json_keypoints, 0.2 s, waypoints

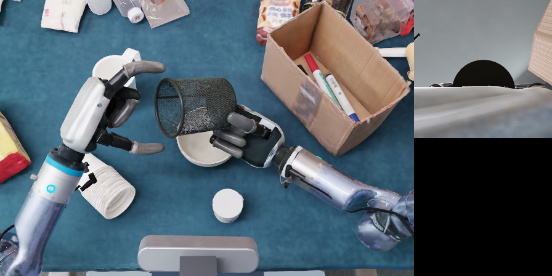R 354 -14 199, 18 49 85, 71 53 -46, 82, tips -18 80 132, -30 151 144, -34 76 91, -46 75 79, -60 76 58. L 318 74 248, 4 -100 -5, 77 0 64, 103, tips 7 69 136, 16 163 136, 25 79 87, 42 76 78, 55 79 64. Camera -7 -5 859, 42 1 -91, 4 -100 1
{"right": {"points": [333.0, -73.4, 97.1, 318.1, -41.3, 222.5, 390.6, 13.0, 175.9], "thumb": [-17.7, 80.5, 131.8], "index": [-30.4, 151.5, 143.8], "middle": [-33.6, 75.9, 90.7], "ring": [-45.6, 74.6, 79.3], "little": [-60.4, 76.1, 58.3]}, "left": {"points": [313.7, 193.4, 253.3, 365.3, 73.4, 287.1, 271.0, 73.7, 208.0], "thumb": [6.9, 69.0, 136.4], "index": [16.1, 163.1, 135.8], "middle": [25.1, 79.1, 87.1], "ring": [41.7, 76.2, 78.0], "little": [55.2, 78.6, 63.9]}}

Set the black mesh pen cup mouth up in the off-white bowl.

{"right": {"points": [333.2, -73.4, 96.9, 334.2, -29.4, 212.1, 374.6, 1.0, 186.2], "thumb": [-17.8, 80.2, 131.9], "index": [-30.4, 151.3, 143.9]}, "left": {"points": [317.0, 187.2, 248.9, 368.0, 66.9, 282.3, 273.1, 67.8, 204.0]}}
